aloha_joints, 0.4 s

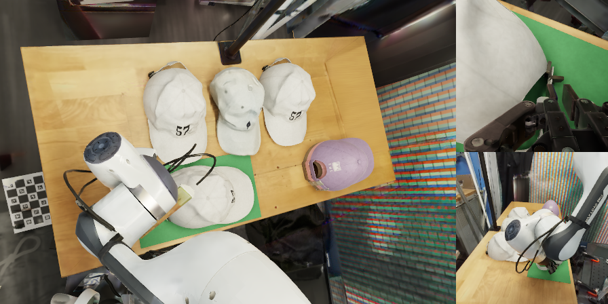R joints 3 21 27 -131 -26 115 4, 356 145 45, -30 -48 -82, -74 66 -12, 11. Camera 383 292 886, 19 -35 -92, 15 -91 38
[0.060, 0.360, 0.476, -2.284, -0.459, 2.004, 0.067, 0.13]

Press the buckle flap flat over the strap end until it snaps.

[0.121, 0.369, 0.481, -2.296, -0.514, 1.983, 0.177, 0.13]
